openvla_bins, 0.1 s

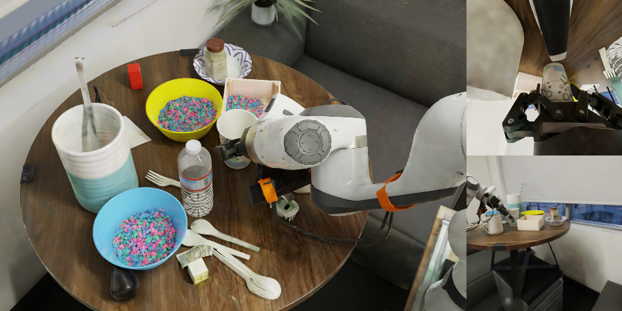R 14 -26 1090, -28 -2 96, -91 31 -26, 77. Camera 888, 0 -63 -77

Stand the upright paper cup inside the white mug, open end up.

127 126 128 132 127 129 221
